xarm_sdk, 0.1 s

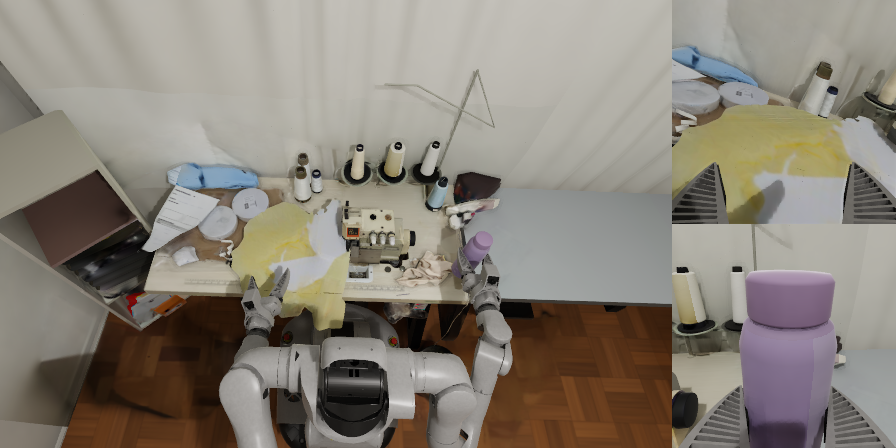R 433 -423 200, 94 -8 -34, -9 -100 0, 77. L 354 258 138, 93 0 -37, 12 -95 30, 119. Camera -161 46 1324, 52 0 -85, 3 -100 2
right.set_servo_cartesian([432.9, -422.6, 200.1, 179.3, -69.9, -4.5])
right.set_gripper_position(546)
left.set_servo_cartesian([353.6, 258.3, 138.4, 141.2, -61.5, 42.7])
left.set_gripper_position(844)

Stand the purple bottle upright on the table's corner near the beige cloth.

right.set_servo_cartesian([401.9, -421.7, 192.9, 179.6, -69.9, -1.1])
right.set_gripper_position(472)
left.set_gripper_position(842)
